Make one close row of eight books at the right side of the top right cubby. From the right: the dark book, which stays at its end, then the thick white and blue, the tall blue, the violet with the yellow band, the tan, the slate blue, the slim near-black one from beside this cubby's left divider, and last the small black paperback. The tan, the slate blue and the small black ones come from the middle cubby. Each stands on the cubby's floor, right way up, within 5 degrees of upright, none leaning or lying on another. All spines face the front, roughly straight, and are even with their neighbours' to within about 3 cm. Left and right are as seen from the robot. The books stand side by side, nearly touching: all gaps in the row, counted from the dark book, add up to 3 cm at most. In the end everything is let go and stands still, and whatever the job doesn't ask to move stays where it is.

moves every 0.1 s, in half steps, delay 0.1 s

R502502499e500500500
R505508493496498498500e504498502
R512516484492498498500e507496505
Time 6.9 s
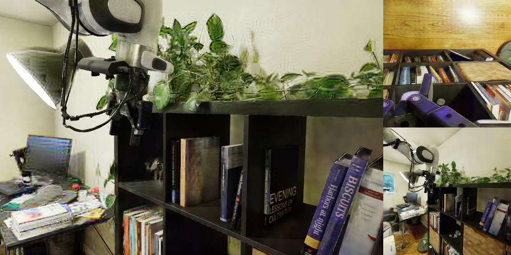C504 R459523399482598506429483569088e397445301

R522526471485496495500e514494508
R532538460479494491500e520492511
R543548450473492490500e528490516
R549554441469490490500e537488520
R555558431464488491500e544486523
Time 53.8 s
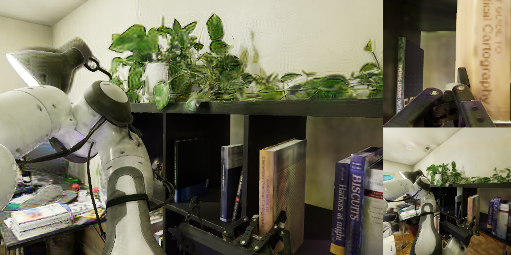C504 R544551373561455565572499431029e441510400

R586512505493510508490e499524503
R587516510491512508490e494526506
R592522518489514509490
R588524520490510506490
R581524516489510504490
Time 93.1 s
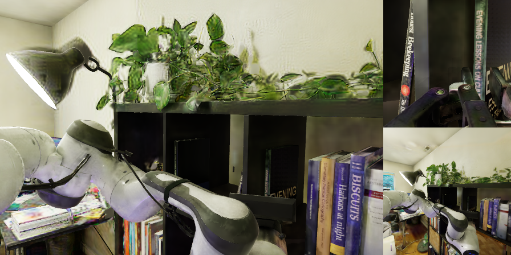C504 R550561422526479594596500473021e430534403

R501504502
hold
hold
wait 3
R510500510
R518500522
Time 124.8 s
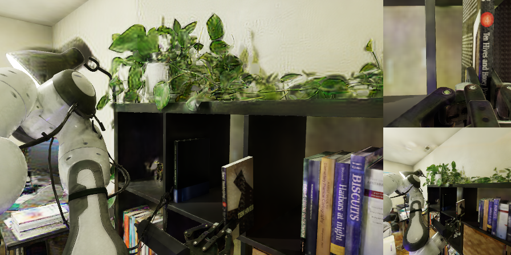C504 R525564390570463561567502425013e418502403

R568524470490490503490
R575524470489490504490
R585528487487490505490
R594532506488490507490
R577530518488492507490
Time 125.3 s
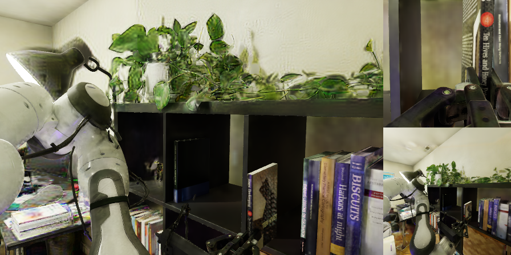C504 R537566383570465562567502426013e427510403

R575532537488494507490
R571534551487494510490
R561530550486494508490
R560528548485494506490e491542505
R559530542484496505490e493548504
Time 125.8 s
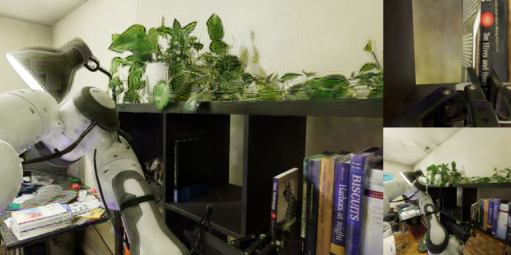C504 R550570389571468563568504426013e432513403

R561534537483496503490
R558536536483494503490
R553538527485494502490
R550540519485494502490
R537544508487496501490e519552496
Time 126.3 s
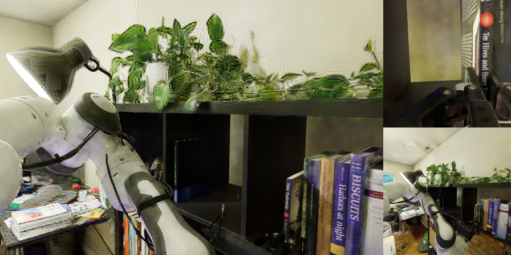C504 R559572395571469563567504426013e433517403

R529548502487496501490e517550497
R519542501487496501490
R512536497488498503490
R510528497488498503516
R509522495489498502516
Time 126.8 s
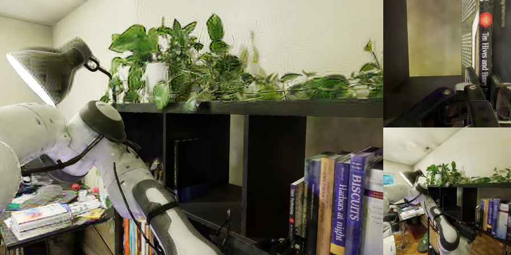C504 R562576396570470565569503427013e436521403

R509520495489500502516
R507520496489498502508
R504518500489498502500
R503516505491496501500
R501512506492498502500
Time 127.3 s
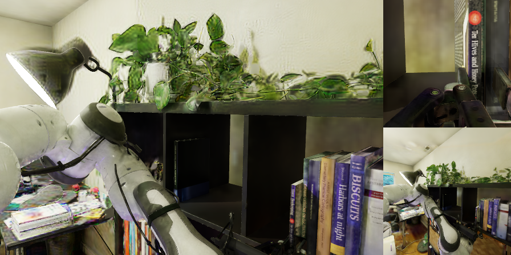C504 R563577395570471565568501427029e436523402

R500508507
R499502505
R496498505
R495496503
R484494493
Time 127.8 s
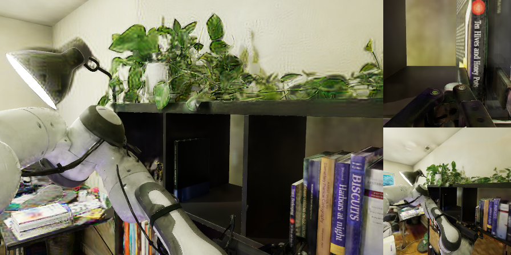C504 R564579395570474566569500427029e436524402

R475490480502498499500
R464488470
R458484464
R455482466
R457484470505496501500
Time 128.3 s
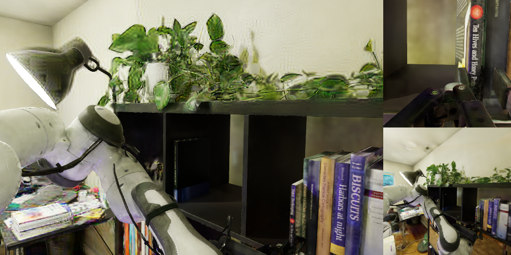C504 R561578393570475567569497427029e435524403

R460484475507496500500
R466486481508498502500
R469486483508498502500
R469484483510498501500
R468482481510498501500
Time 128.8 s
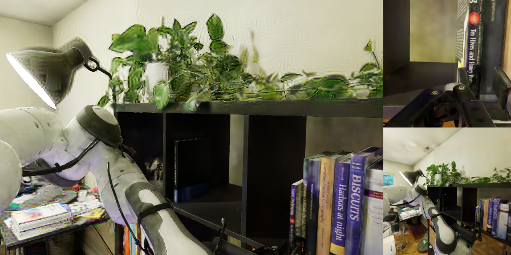C504 R558578390569476568569497428029e433524403

R467482480510498501500
R473484481509498499500
R476484486511500498500
R480486489511500498500e504484500
R482486492512500500474
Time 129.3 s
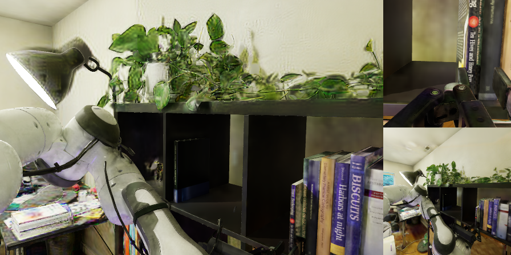C504 R556577388569477569570497429029e433524403

R483484491512500500474
R485484490511500498475
R487484489511502498491
R492486491509502499500
R499490494507504500500
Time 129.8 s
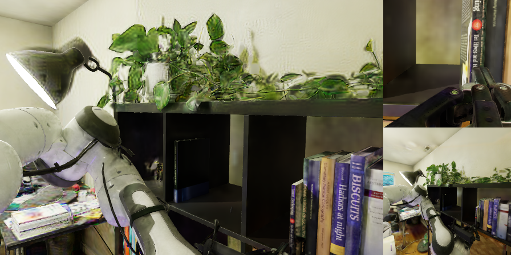C504 R553577388568475569571498430003e432524403

R502490496
R503492498
R503494498
hold
hold
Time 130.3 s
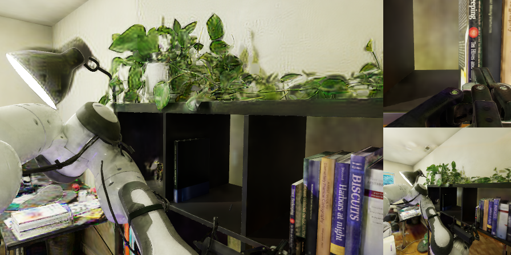C504 R553575387569473567570501429003e433522403

R500506500
R501506502
R501506502
R501506502
R501504502
R501504502
R501504502
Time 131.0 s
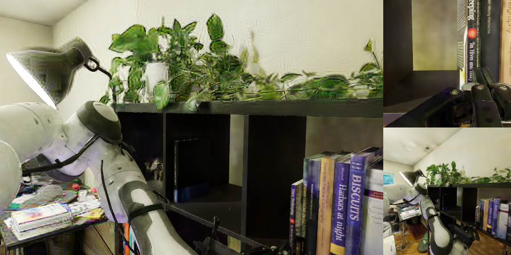C504 R553575387569473567570501428003e433521403

R501504502
R501504502
R501504502
R501504502
R501504502
R501504502
R512504516
R522504529
R534504543
R543502554
R547498553
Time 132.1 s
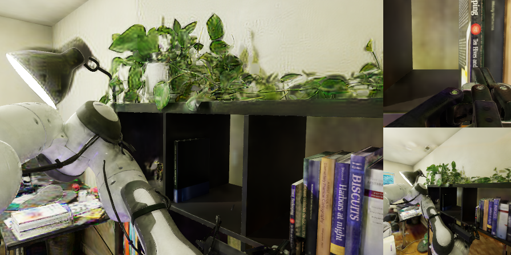C504 R555576390569473567569500428003e433521403

R549496552
R545498546
R543498542e504512500
R533500529e504512500
R523502519
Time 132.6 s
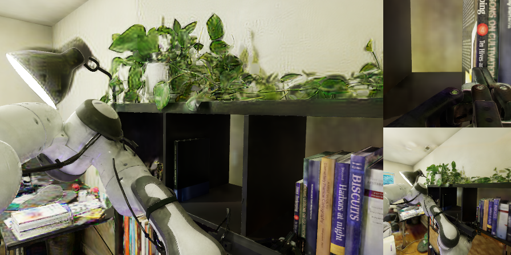C504 R562575398570473566569501428003e434521403

R502498499
R484496481
R462486462
R442478448
R428472447498494501497
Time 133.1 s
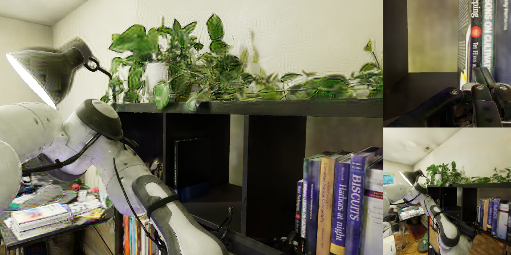C504 R562575396570473566568499427003e433521403

R421466456500494504540
R423462466500496504540
R430460476503498505540
R442458483505498504540
R453454486506500503540e450482506
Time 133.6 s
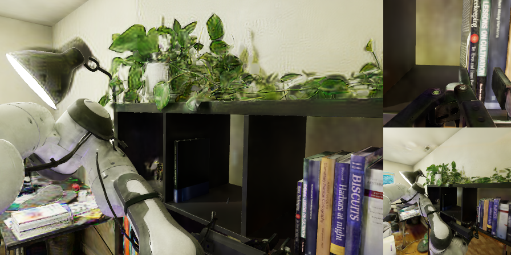C504 R551573388569478569570497429033e427520404

R463456489508500502540e460484503
R471458489510500501536
R473462490510500501522
R477462488509502499509
R477462488509502499500
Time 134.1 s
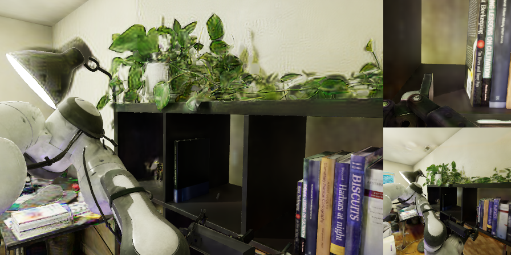C504 R546571386569480569570497429087e422520405

R476460491509500499500
R477462492510500501500
R482462497512500500500e477486500
R485466497512500500500e481486499
R488468500511500498500
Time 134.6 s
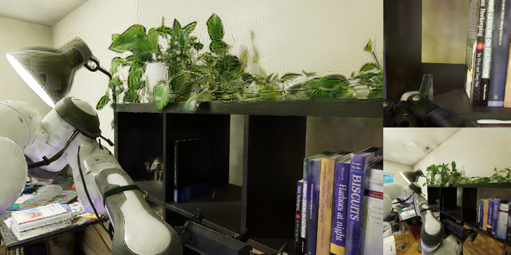C504 R543569385569481569570497429088e419519405

R490470499511500498500
R492472498509500499500
R492472498509500499500
R493476500509500499500
R494482501506500499500
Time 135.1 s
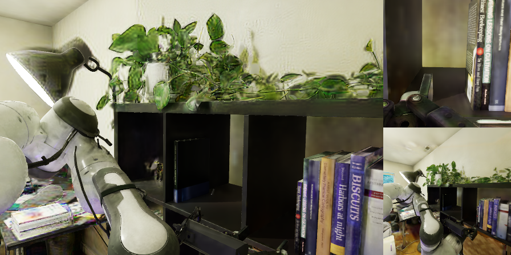C504 R543567385569479569570498429088e418519405

R497488502
R498494501
hold
hold
hold
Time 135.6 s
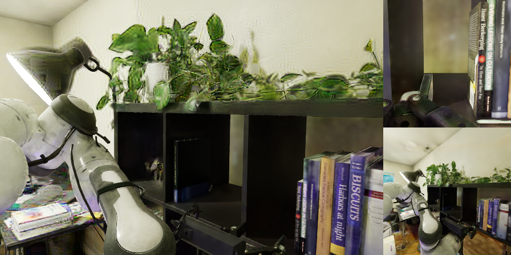C504 R542565385569477568570500429088e417518405

hold
hold
hold
hold
hold
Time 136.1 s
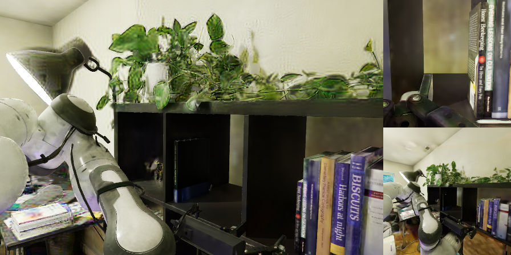C504 R542565385569477568570500429088e417518405

hold
hold
hold
hold
hold
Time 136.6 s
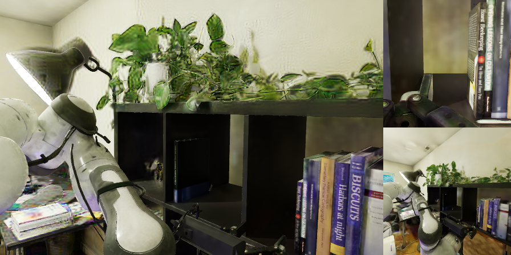C504 R542565385569477568570500429088e418518405

hold
hold
hold
hold
hold
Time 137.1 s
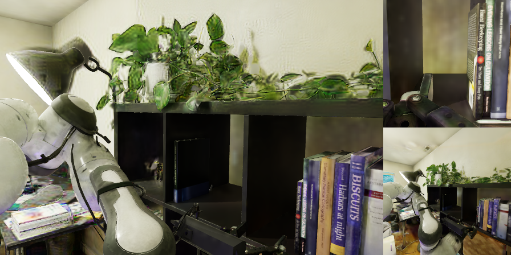C504 R542565385569477568570500429088e418518405

done
